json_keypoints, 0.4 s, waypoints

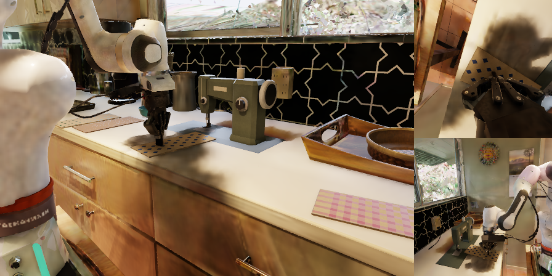R 407 171 17, 4 2 -100, 88 47 5, 0. Camera -74 -563 293, 65 70 -29, 73 -68 0
{"arm": {"points": [401.7, 168.4, 136.4, 397.7, 166.2, 16.0, 415.6, 175.7, 17.0]}}

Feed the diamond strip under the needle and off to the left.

{"arm": {"points": [405.3, 225.4, 106.0, 396.9, 220.8, -14.0, 414.6, 230.1, -14.0]}}
